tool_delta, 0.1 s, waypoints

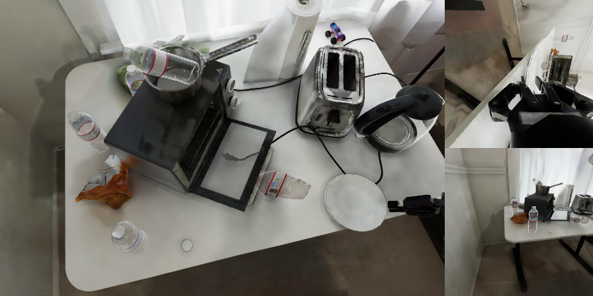R 491 819 183, -84 53 11, -52 -85 8, 35. Camera 856, 0 91 41, 100 0 0

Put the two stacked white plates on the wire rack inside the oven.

R493484508502497500500
